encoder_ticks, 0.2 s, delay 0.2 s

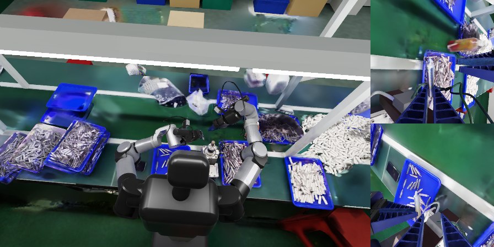R joints -82 -52 47 -46 -113 94 -102, 479 -161 261, -2 63 -77, 44 -69 -58, 27. L joints -65 35 -45 -107 53 64 -2, 437 -110 238, 43 -62 -66, 10 -69 72, 10. Camera -183 -10 1378, 53 1 -85, 6 -100 3
1111,1455,2583,1519,760,3118,888,27,1314,2441,1539,828,2649,2778,2028,10

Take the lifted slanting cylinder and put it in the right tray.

1108,1448,2600,1513,752,3110,890,27,1313,2379,1535,912,2628,2730,2091,0
